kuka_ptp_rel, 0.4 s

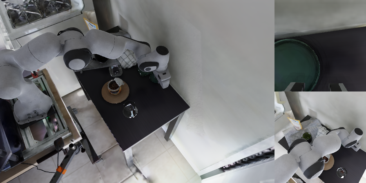R joints -14 64 -4 -68 5 132 33, 717 -217 43, 0 0 -100, -13 -99 0, 26. Camera 236 -742 1097, 26 43 -87, 85 -53 0

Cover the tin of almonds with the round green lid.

PTP_REL {A1 -0.11, A2 3.44, A3 0.02, A4 3.15, A5 0.11, A6 0.25, A7 0.03}
GRIP(26.1)
